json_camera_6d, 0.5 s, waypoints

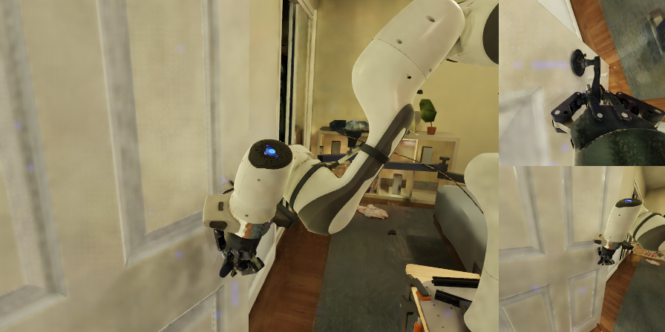R -42 231 732, -22 73 64, 70 58 -42, 22. Camera 548, 0 -97 -26
{"arm": {"position": [-0.042, 0.231, 0.732], "rotation": [0.679, -0.356, 0.642, 0.699, 0.580, -0.418], "gripper": 0.022}}

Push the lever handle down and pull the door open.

{"arm": {"position": [0.065, 0.261, 0.606], "rotation": [0.817, -0.224, 0.532, 0.543, 0.611, -0.576], "gripper": 0.000}}
